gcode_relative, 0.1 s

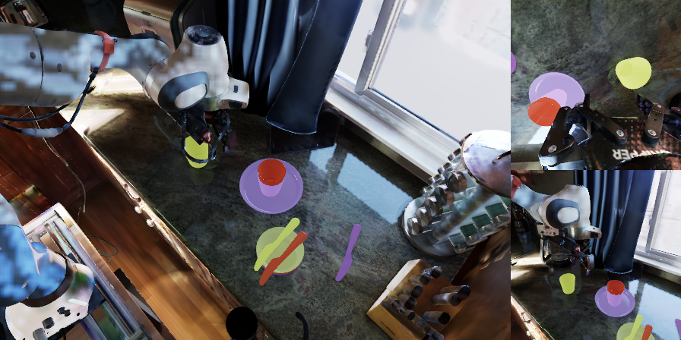R 525 -26 143, 0 3 -100, 3 100 3, 88. Camera 198 -519 921, 37 38 -85, 72 -69 0

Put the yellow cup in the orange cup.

G91 G1 X-5.2 Y13.9 Z-5.6 A-0.2 B0.0 C0.8 S87.8
